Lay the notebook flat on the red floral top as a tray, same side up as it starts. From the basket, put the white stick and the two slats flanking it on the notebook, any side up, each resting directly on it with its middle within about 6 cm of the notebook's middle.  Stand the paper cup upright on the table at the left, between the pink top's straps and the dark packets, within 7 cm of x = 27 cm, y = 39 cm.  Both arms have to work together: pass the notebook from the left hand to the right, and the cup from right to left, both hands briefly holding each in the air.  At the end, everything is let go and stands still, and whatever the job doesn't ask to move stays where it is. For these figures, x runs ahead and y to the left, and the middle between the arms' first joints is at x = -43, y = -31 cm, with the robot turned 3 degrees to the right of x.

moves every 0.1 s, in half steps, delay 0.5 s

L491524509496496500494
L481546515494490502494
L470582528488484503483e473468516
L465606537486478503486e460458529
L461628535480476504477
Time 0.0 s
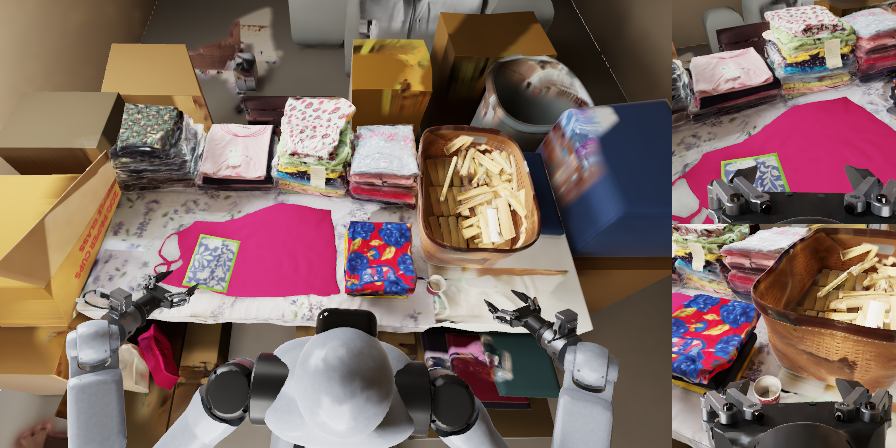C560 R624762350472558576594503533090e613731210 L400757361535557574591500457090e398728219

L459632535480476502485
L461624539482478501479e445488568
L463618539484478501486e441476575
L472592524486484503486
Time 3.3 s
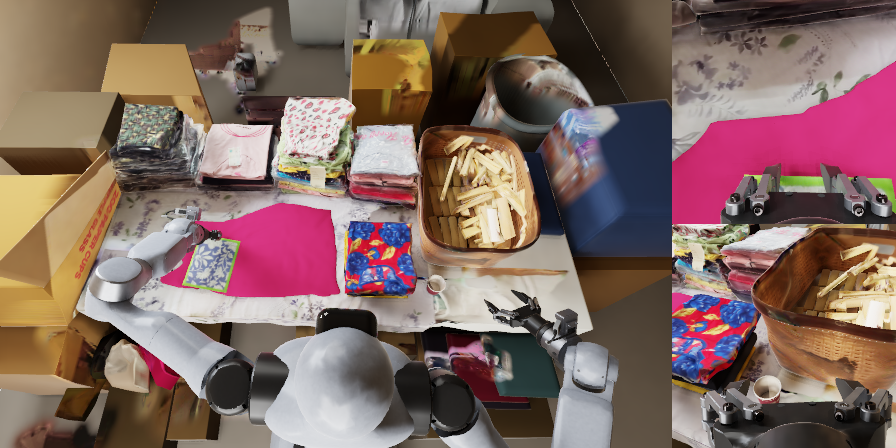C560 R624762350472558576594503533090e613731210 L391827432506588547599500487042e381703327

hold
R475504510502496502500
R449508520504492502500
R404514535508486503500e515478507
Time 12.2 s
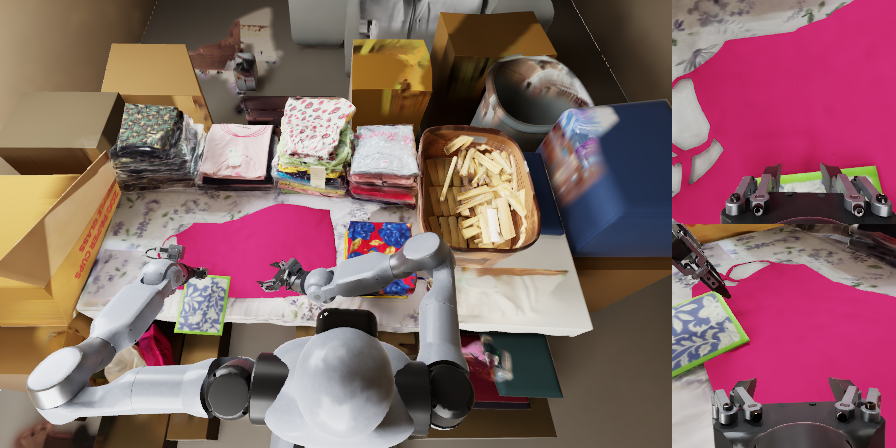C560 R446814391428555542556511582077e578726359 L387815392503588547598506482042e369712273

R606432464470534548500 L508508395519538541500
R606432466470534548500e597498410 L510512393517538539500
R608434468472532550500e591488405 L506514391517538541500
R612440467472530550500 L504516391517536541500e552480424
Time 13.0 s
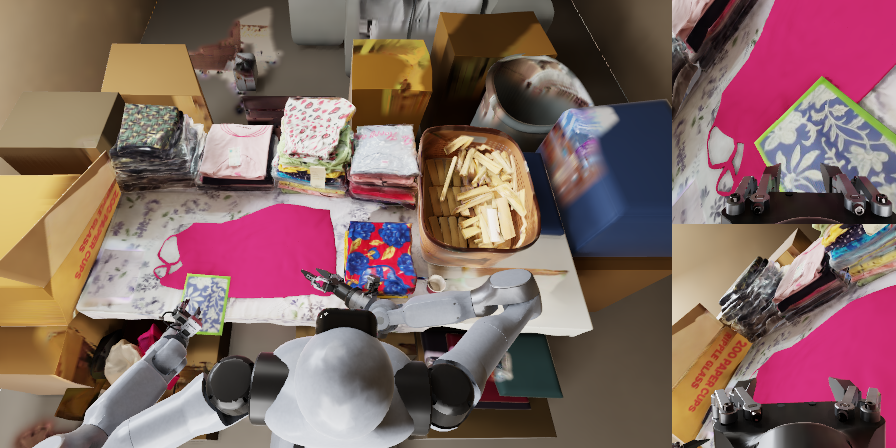C560 R493785379427522565550582529077e628727327 L389813352490564576551569449042e383702233

R587490489485512537490 L498532446508514531511e529542464
R564500493488510525494 L493524464508506521506
R528498494495504512500e504488494 L497508490505504512500
R512504499e500492504 L496506498
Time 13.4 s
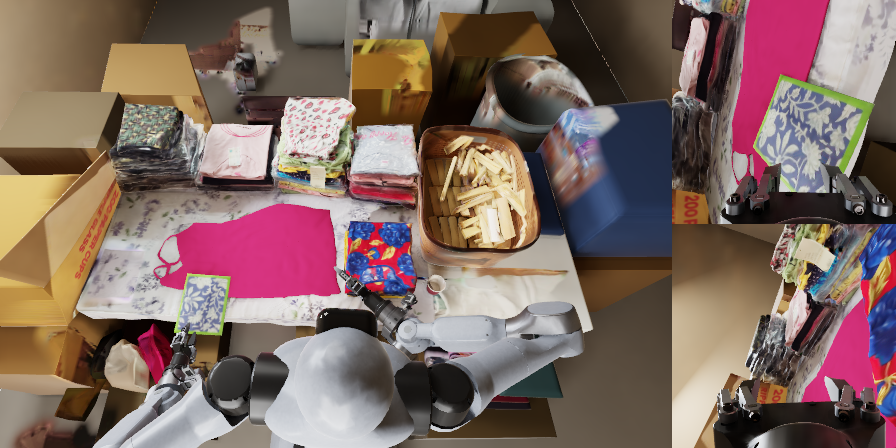C560 R514778374431508572520598508066e639723310 L389816334490552585518585450044e390701224

L496498506
L498498506
L498498506
L498498506
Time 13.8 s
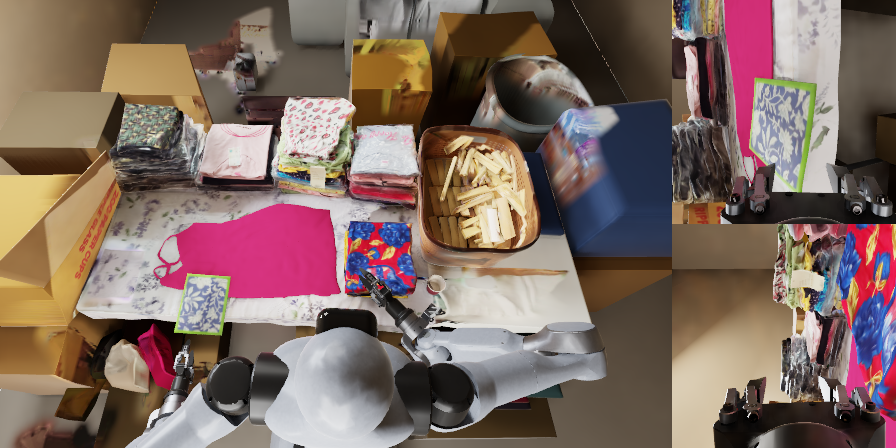C560 R527776372435500576500600500056e643719300 L389821325488546588500588453055e393706220

L498498504
L498498504
hold
hold
hold
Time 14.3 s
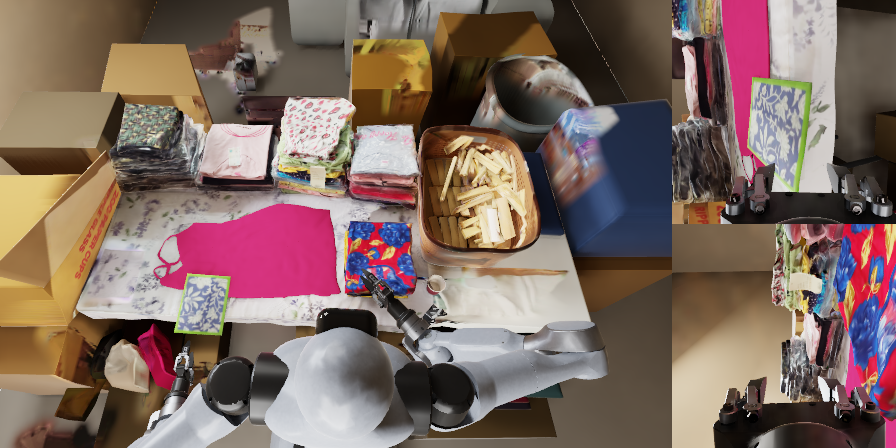C560 R527776372435500576500600500056e643718300 L389821326488546588500589453055e394707220

hold
L498508506512500501500
L499516514522500502500
L497536518538498505500
L496546526551500506500
L494554531546498504500
L491548537540498505500
L492530547524498504500
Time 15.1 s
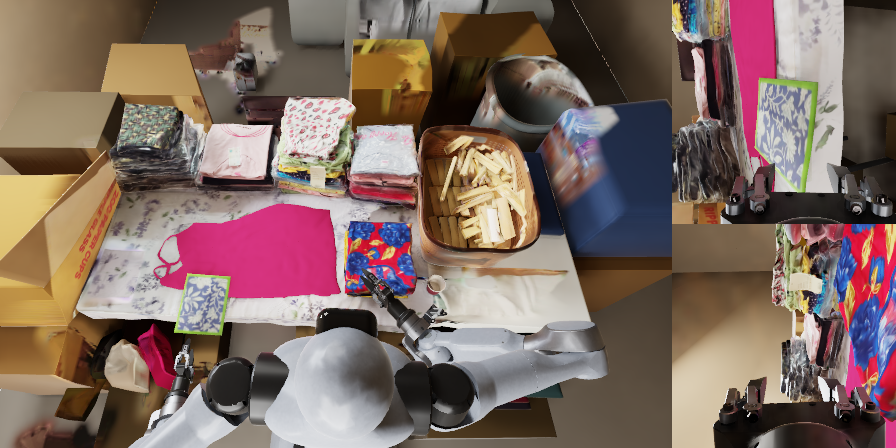C560 R527776372435500576500600500056e643718300 L389822329488534593497594466055e396720219

L488520553508498501500
L492504551
L495502544
L498500524500500500460
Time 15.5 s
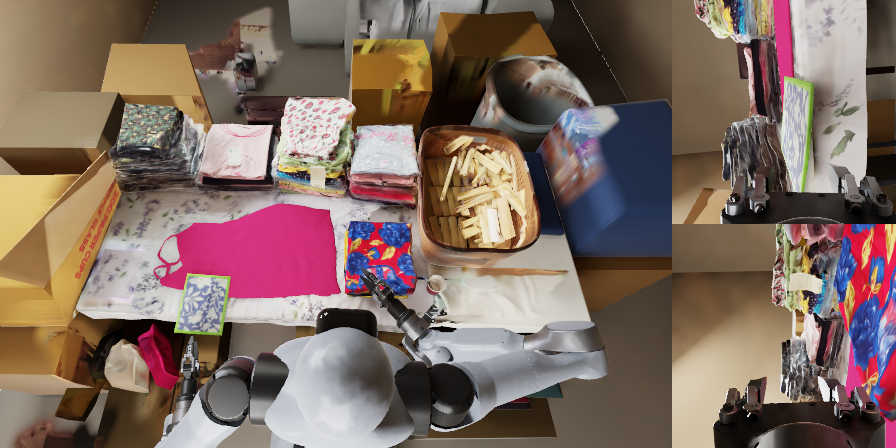C560 R527776372435500576500600500056e643718300 L388829336487503599494600497055e402743222

L501500508500498500460
L502502498500498500460
L502500498500500498476
L502506498498500498483
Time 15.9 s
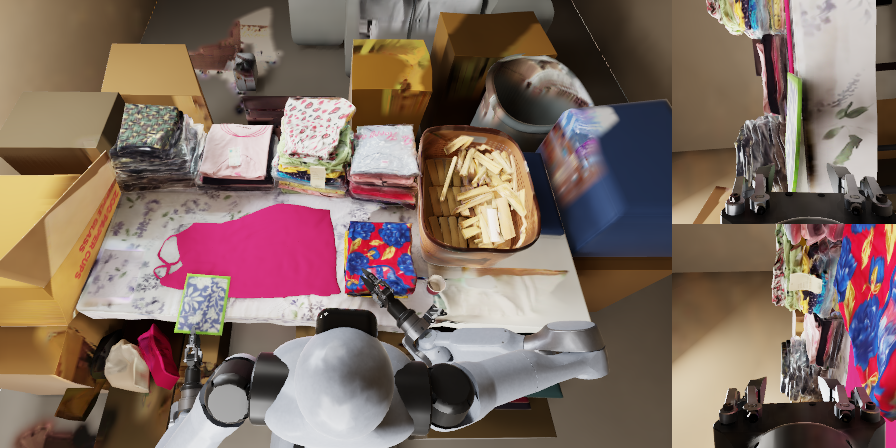C560 R527776372435500576500600500056e643718300 L387831345487500599493600499050e404753226

L502506498498500500484
L502506496498500500484
L500506496
L500506496
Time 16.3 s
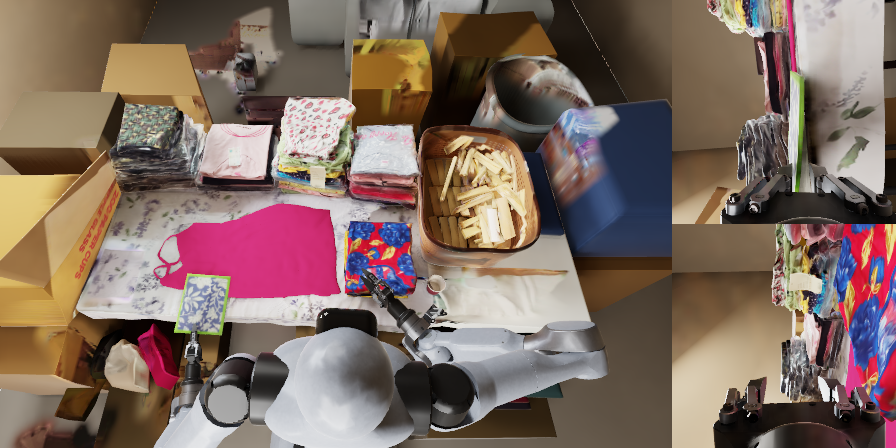C560 R527776372435500576500600500056e643718300 L387830346487499599493600500017e403753227

L500506496
L500506496
L500506496
L502480496
L502456496
L506430502500504500490
L513418509502506500490
L544402531506514500490
L573400543504518500490
L594394555504524500490
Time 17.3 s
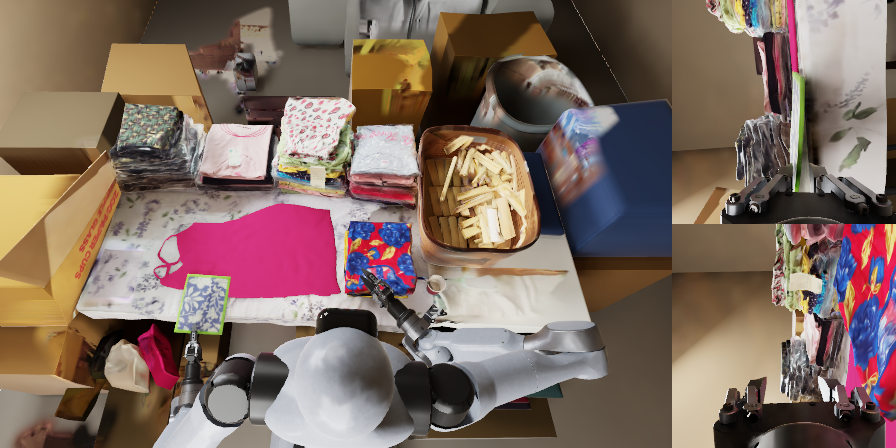C560 R527776372435500576500600500056e643718300 L387826345487502599493600497016e401748225

L605392558506526500490
L611392560506526500490
L615394559506526500490
L621400557506528500490
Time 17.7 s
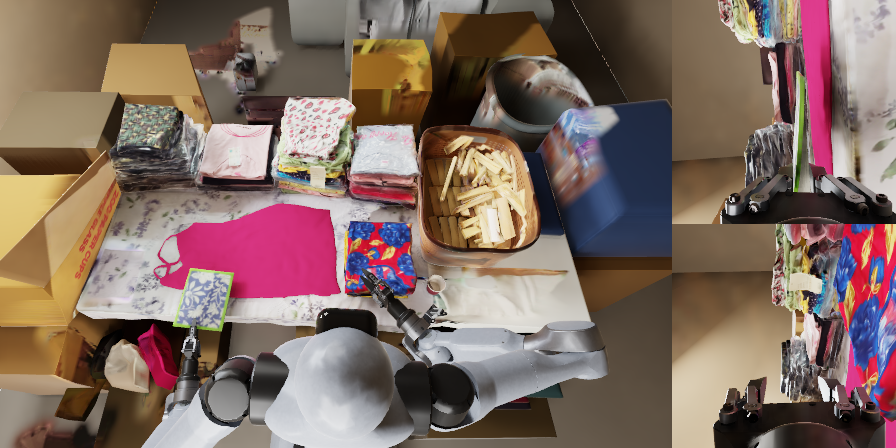C560 R527776372435500576500600500056e643718300 L397811351496503600493600497016e396736224

L624408555506528500490
L630420552506528498490
L636426552506530498490
L642436549506530498490
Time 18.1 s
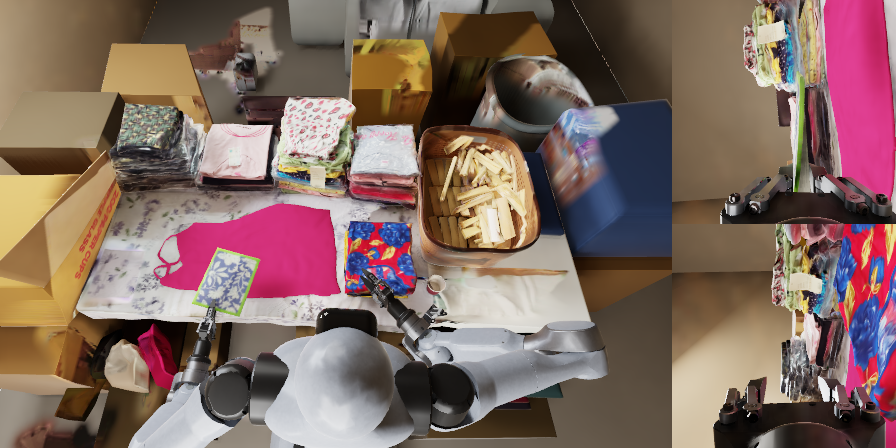C560 R527776372435500576500600500056e643718300 L418793362514503599493600498016e389728228

L646444545506530498490
L648454543506532498490
L650460541506532498490
L641464537506530498490
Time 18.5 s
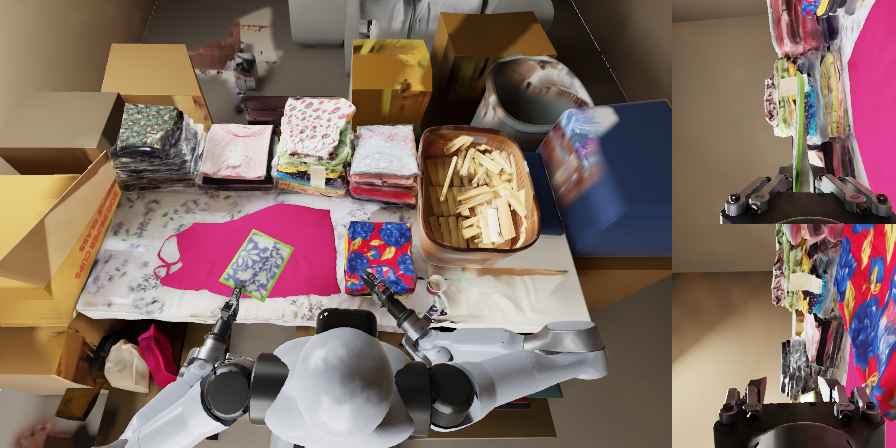C560 R527776372435500576500600500056e643718300 L440783370530503595493600499016e383727237

L637462536506528496490
L603466530506520496490
L570470523506514498490
L533482512504508498490
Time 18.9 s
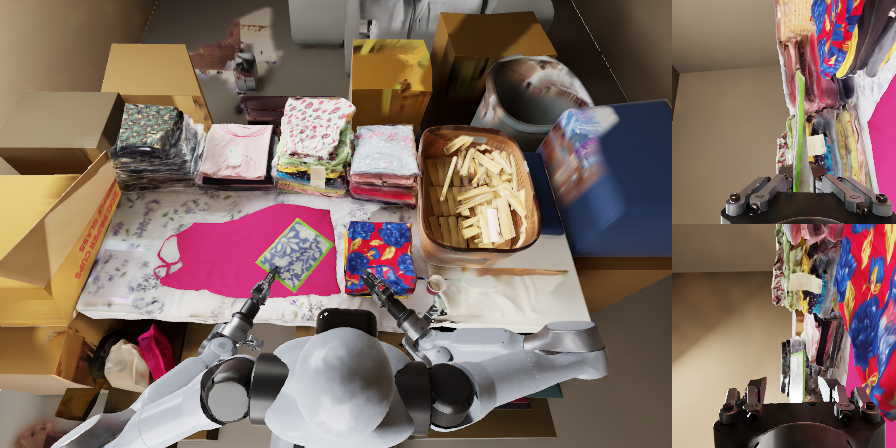C560 R527776372435500576500600500056e643718300 L472777379552503585492600501016e379738253

L510482505
L500488502
L500488502
L500488502
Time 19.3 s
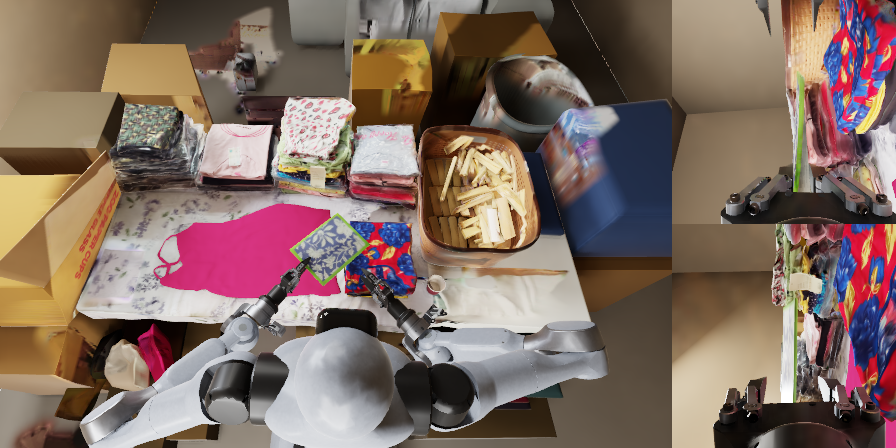C560 R527776372435500576500600500056e643718300 L490775384562503578493600502016e380749262

L500488502
L500490502
L500492502
L500494502
L500496500
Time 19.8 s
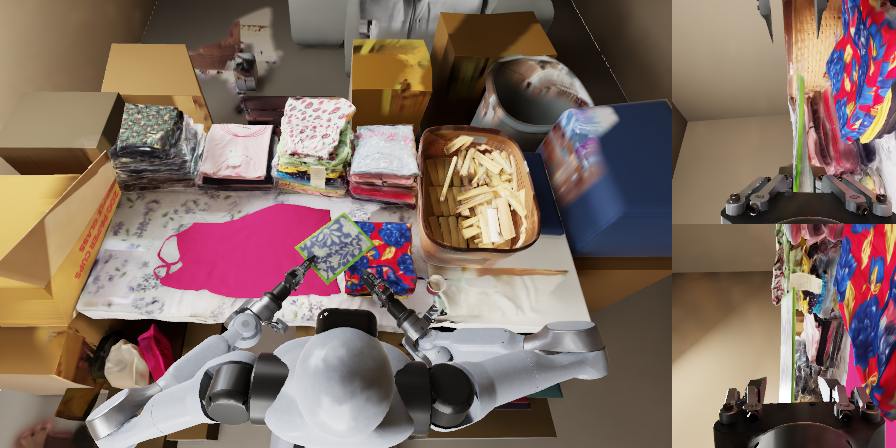C560 R527776372435500576500600500056e643718300 L491774384563501577494600503016e381751264

hold
hold
hold
hold
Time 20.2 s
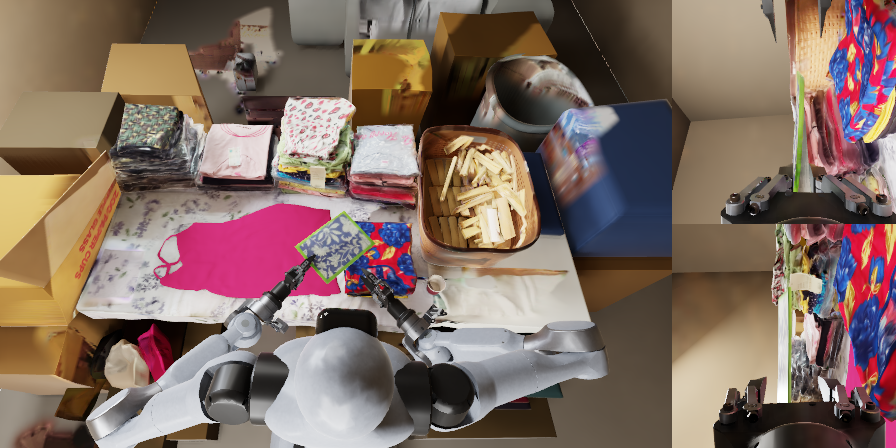C560 R527776372435500576500600500056e643718300 L491773385563501577495600504016e381751264

R485500515
R470498532
R457494545
R454492552e468502579
R457492547e467498573
R463492537
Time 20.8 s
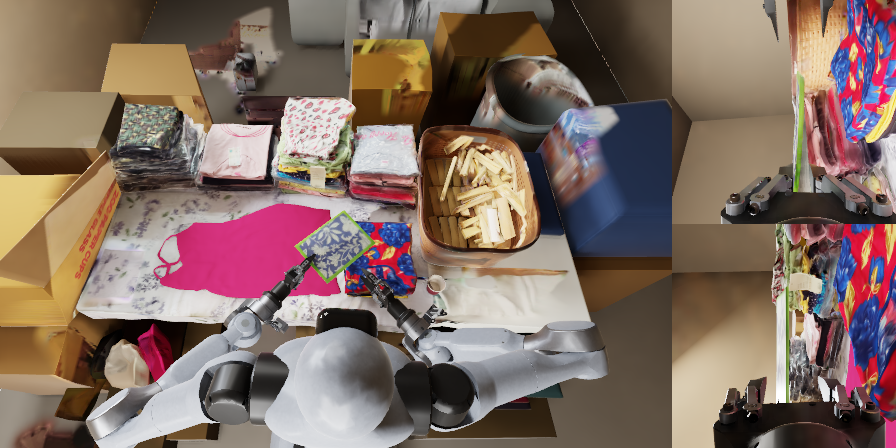C560 R526777373436501576500600499056e642719303 L491772385563500577495600504016e381751264

R484498521502498500460
R495496508502498500460
R500500502502500500460
R500500502500500500474
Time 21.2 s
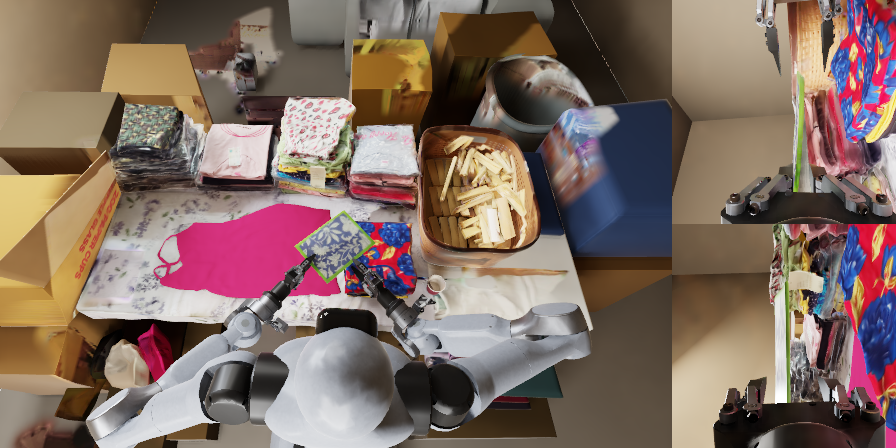C560 R517775382435501576500600499056e638721313 L491772385563500577495600504016e381751264

R500500502500500500487
R500504502500500498494
R500504500500500498493
R500502500500500500493
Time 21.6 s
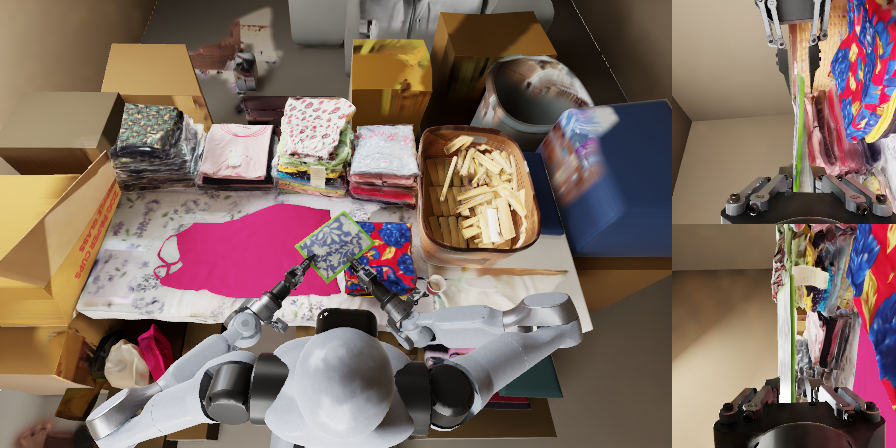C560 R515775385435500576500600500011e636721318 L491773384563500577495600504016e381751264

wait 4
L502498500502500500540
L502498500500500500540
L500502500500500500540
R496494498 L498508500498500502523
R522494498 L498508502498500502510
R546494499 L498506502
